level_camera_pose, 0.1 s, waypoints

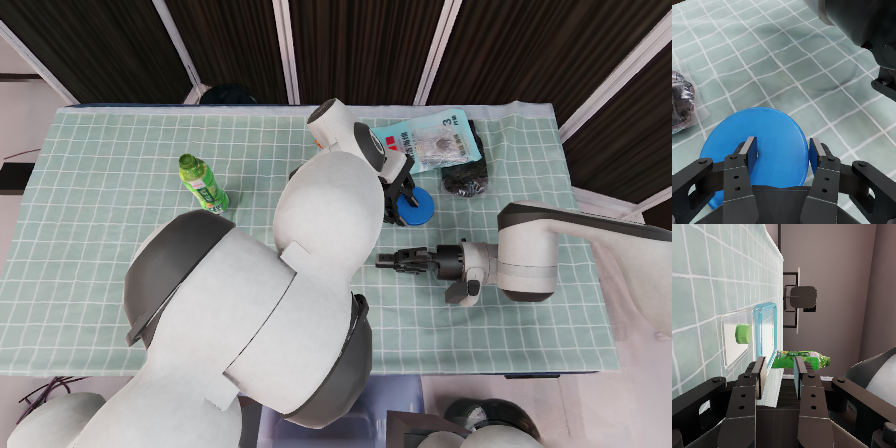R 117 740 210, -99 11 5, -11 -99 0, 26. L 182 779 343, 61 73 -29, -52 9 -85, 47. Camera 831, 2 93 37, 100 -2 0
R529685302401511505489401500026 L545695336561573471448509415047

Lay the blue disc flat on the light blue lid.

R529685302401511505489401501026 L538678331560574470448508415032
